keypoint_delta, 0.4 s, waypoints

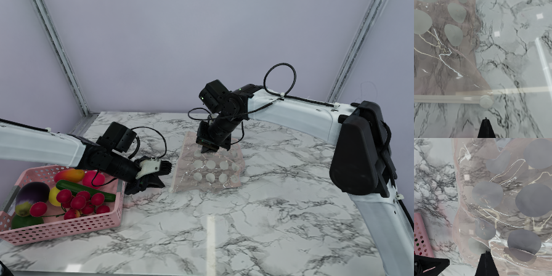R -5 454 476, -41 89 21, 90 43 -2, 0. L -133 514 379, 69 72 10, -3 17 -99, 0. Camera 574, 1 65 76, 100 -2 0

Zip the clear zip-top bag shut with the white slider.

R505522499516510491517507489 L508512501501497504501497504
